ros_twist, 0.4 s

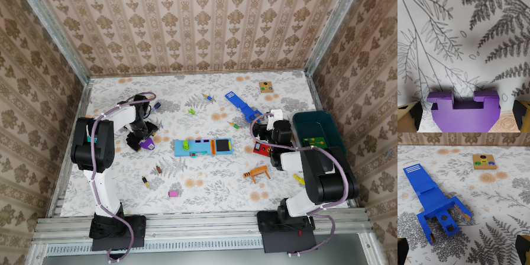R 383 -286 89, 90 0 -43, 1 -100 2, 93. L 354 235 13, 1 0 -100, 78 -63 1, 80. Camera -138 -9 939, 49 1 -87, -3 -100 -2

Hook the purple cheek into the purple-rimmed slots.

right_twist: {linear: {x: 0.000, y: 0.000, z: 0.000}, angular: {x: 0.00, y: 0.00, z: 0.00}}
right_gripper: {position: 0.093}
left_twist: {linear: {x: 0.003, y: 0.004, z: -0.001}, angular: {x: 0.01, y: -0.01, z: 0.00}}
left_gripper: {position: 0.042}
